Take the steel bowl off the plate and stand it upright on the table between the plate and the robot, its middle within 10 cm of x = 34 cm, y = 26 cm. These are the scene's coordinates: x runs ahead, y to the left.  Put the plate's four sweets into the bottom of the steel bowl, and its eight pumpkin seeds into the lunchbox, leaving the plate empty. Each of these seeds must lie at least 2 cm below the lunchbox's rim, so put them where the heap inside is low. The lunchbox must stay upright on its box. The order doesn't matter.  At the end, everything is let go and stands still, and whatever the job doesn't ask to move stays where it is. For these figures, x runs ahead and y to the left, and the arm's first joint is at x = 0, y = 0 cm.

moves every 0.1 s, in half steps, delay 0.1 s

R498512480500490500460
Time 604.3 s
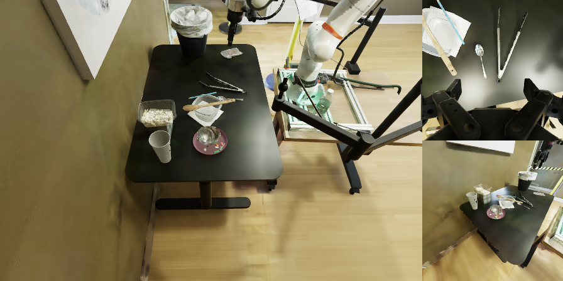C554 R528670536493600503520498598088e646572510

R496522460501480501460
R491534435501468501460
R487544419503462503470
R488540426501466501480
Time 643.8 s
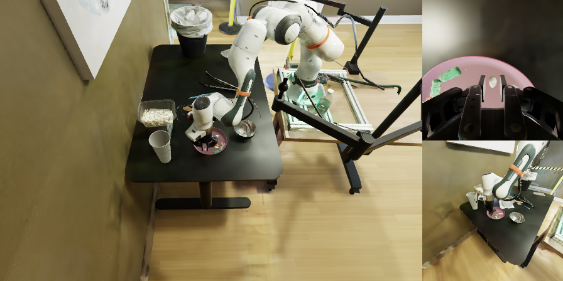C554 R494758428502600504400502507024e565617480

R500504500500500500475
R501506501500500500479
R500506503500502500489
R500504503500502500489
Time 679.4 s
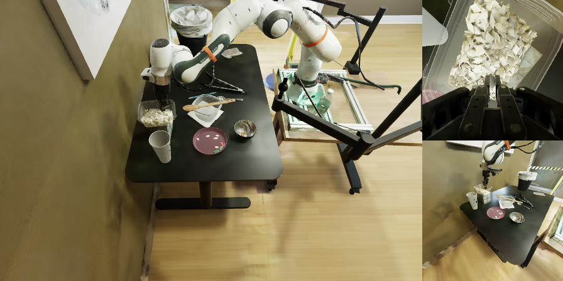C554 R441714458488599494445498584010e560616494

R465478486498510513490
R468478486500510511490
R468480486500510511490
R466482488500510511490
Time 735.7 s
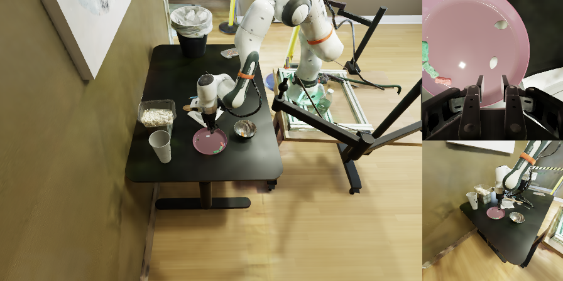C554 R502750452507600501447503584029e572602488

R469534482496496501500
R469530482496496501500
R469524482494496503500
R469518482496496504500
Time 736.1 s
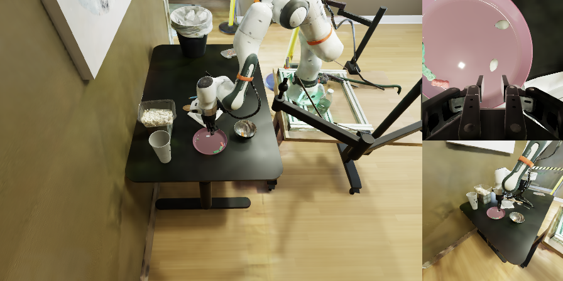C554 R502753452508600501446503584029e570603488

R469514482496498504500
R471514483
R471514483
R475514485
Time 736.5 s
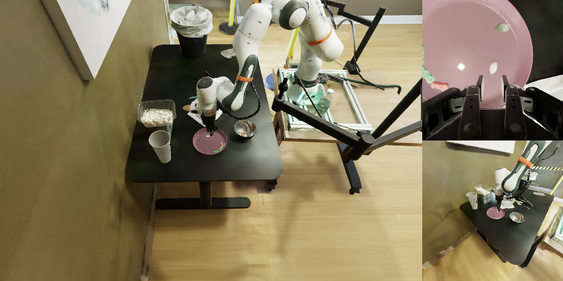C554 R501753451507600501445503584029e570604488

R482510489
R489506494
R494502500
hold
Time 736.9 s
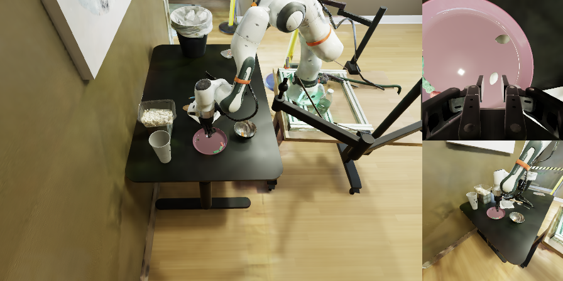C554 R498755450506600499445504583029e568607488

R501496501
R504496502
R504496502
R504496502
R504496502
R504496502
R504496502
R504496502
R501500501
R499506499
R499510499
R500514500
R500516500
R500518500
R500518500
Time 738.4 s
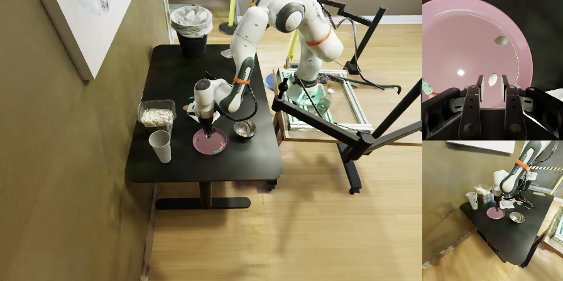C554 R498756450506600499445504583029e567607488

R499516499
R497514500
R496512498
R496510498
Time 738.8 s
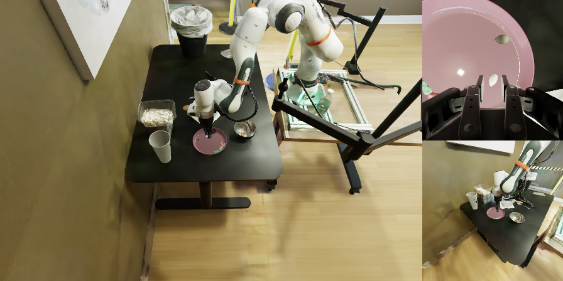C554 R498757450507600499445504583029e567608488

R496510498
R496506498
R496504498
R494502500
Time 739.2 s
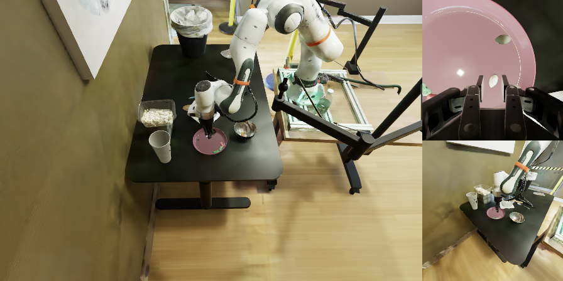C554 R499758450506600499445504583029e567608488

R496502498
hold
hold
hold
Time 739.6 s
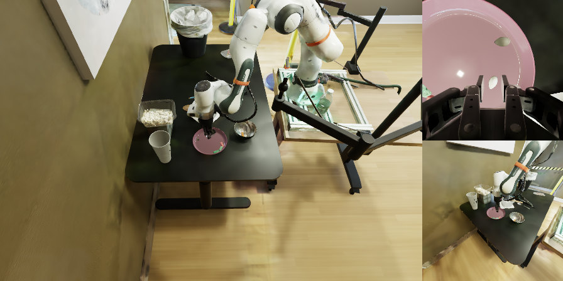C554 R498758449506600499445504583029e567609488

R501502501501500499471
R501504501501500499471
R503504503501500499475
R504504504501500499485
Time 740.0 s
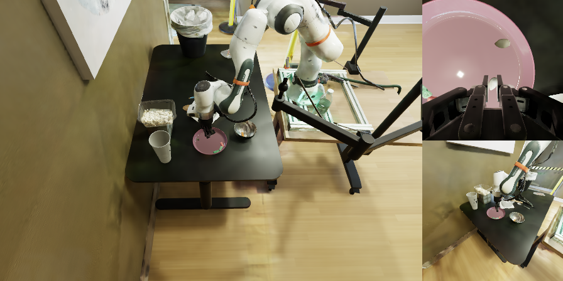C554 R497757449506600499445504583013e567609487

R504504504501500499488
R504504504501500499488
R504504504501500499488
R504504504
R504504504
R504504504
R504504504
R504504504
R504504504
R504504504
R504504504
R504492504
R504480504
R504446504
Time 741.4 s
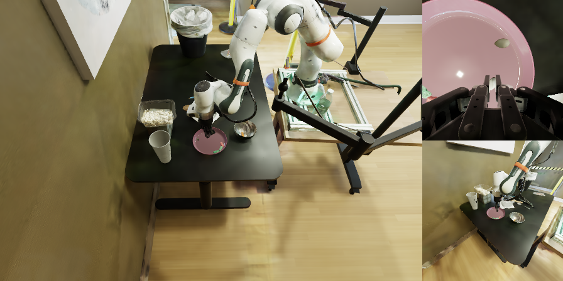C554 R497757449506600499445504583011e567608487

R504414502
R492374500497506503490
R480340499497512506490
R465322500495520510490
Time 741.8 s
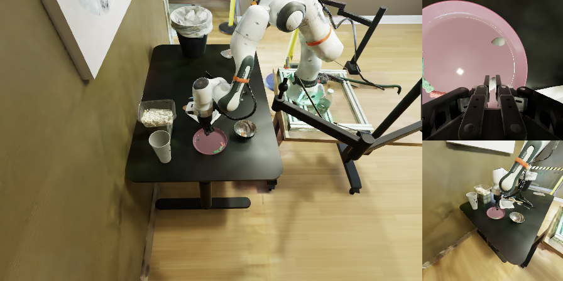C554 R496751450507600501445503584011e569605488

R477360502496518507490
R472364502494522508490
R463366502494526508490
R449354501493532510490
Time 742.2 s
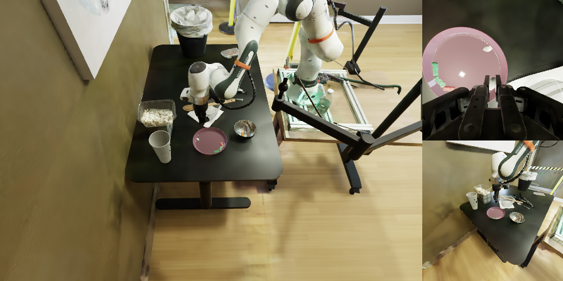C554 R489732451502600501452500588011e575597491

R434342499491534511490
R427338497491534511490
R410354497491534511490
R394374498490534512490
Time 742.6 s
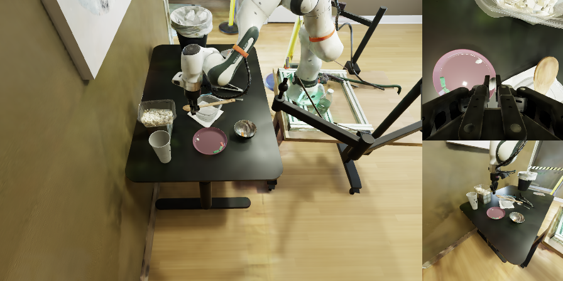C554 R478713453496600500467499594011e579593493

R393412496490530510490
R394446495488528508490
R396470491490524507490
R418486486490518504490
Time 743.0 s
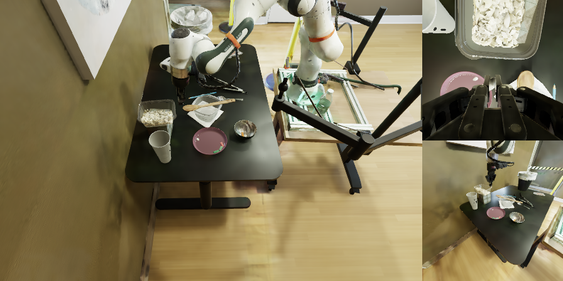C554 R464700456490600499481499598011e577594493

R418502486490518504490
R416514486488520505490
R413518489487520507490
R427512489488516505490
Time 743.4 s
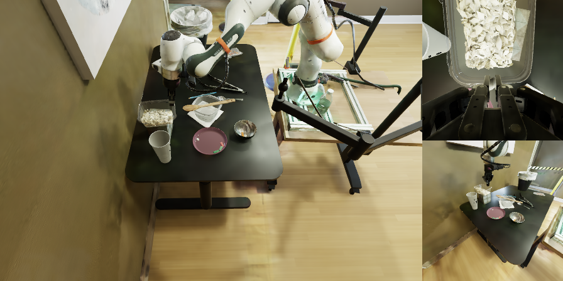C554 R452704456487599499490500600011e570603491

R440516488487516507490
R452516484488516508490
R462514483488514508490
R465510483488512508490
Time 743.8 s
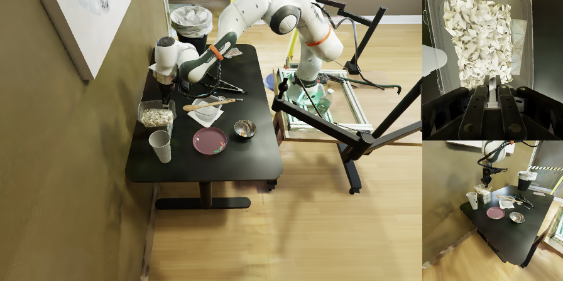C554 R446710457486599499496501600011e565609490

R469504485488512508490
R474492484490510507490
R478488485490508507490
R479488484490508507490
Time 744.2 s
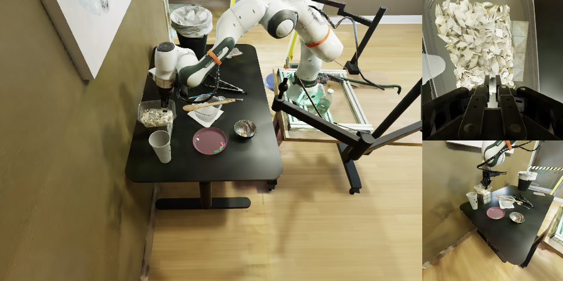C554 R444715457485599498500502600011e564612490

R479490484490508507490
R481494485490508507490
R481494485490508507490
R482488484490506507490
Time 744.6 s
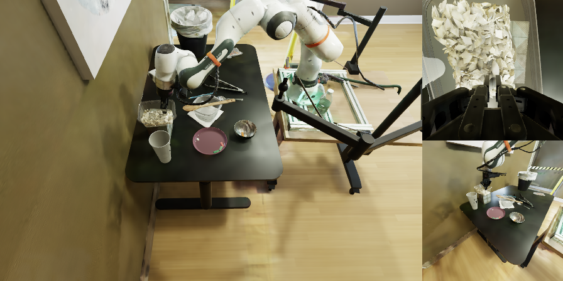C554 R444717456484599498502502600011e563613489

R484482485490504507490
R485476484490504507490
R486474485491504505490
R486474485491504505490
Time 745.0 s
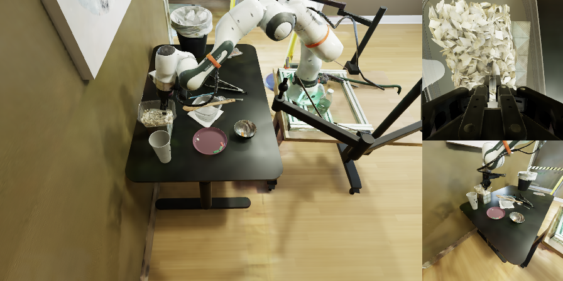C554 R443718456483599498503503600011e562614489

R488474487491504505490
R490478490493502504490
R496484493
R500488497
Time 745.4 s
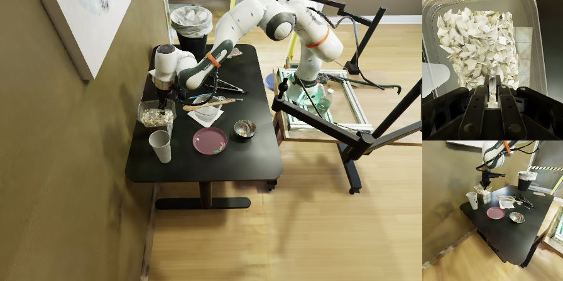C554 R441716455481598495504506600011e563614489

R503492500
R504494502
R506498500
R507500502
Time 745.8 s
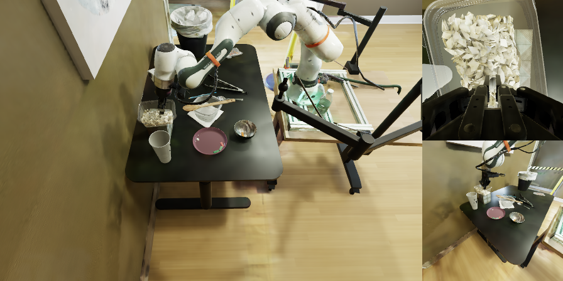C554 R441715454481598495504506600011e563614489

R507502502
R507502502
R507502502
R507502502
R504500502
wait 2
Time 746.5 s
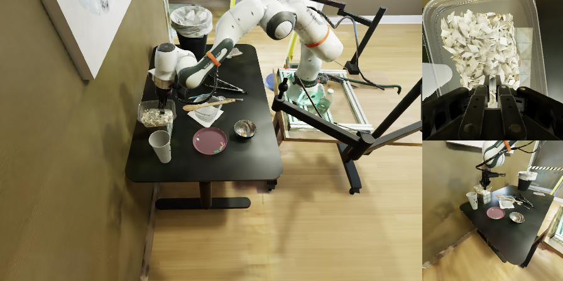C554 R441715454481598494504507600011e563614490

hold
hold
hold
hold
R500500500500500500514
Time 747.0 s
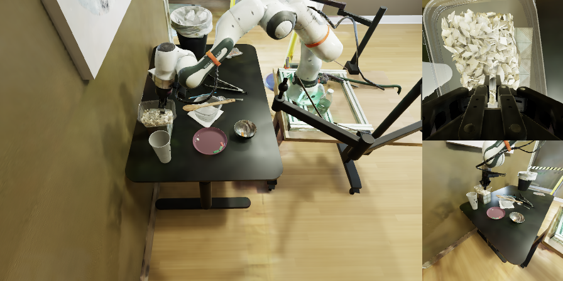C554 R441715455481598494504507600011e563613490

R500500500500500500509
R504478502500506497509
R511454503499510496500
R531426501497518491500
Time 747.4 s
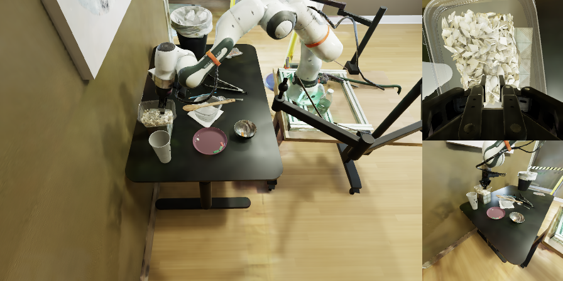C554 R442714455481598494504507600020e563612490

R550404497498526489500
R574418488498528489500
R594440481499526490500
R606464475500526489500
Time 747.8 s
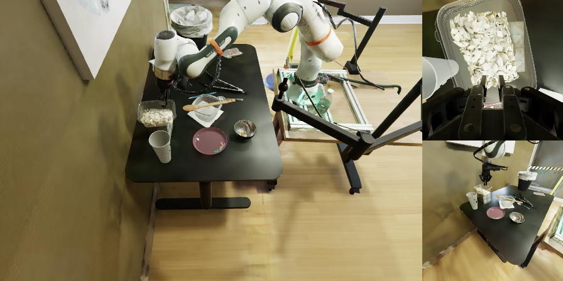C554 R448701453485599494514508599020e569604491

R610494474502526490500
R608510478502526490500
R604520482503524492500
R590536487503524494500
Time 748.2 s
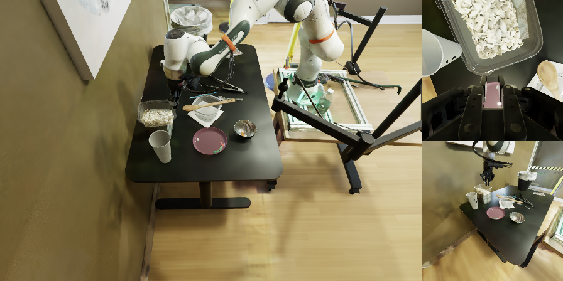C554 R462700449491599495523507597020e575597490

R577550488502526496500
R568562488502526496500
R554574491501526499500
R541580492501526499500
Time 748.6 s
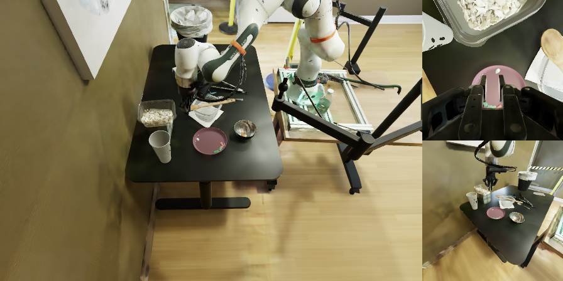C554 R475708446495600496532505595020e580593489

R531584493501526499500
R512562495501520499500
R504568493501520499500
R500576492501522499500
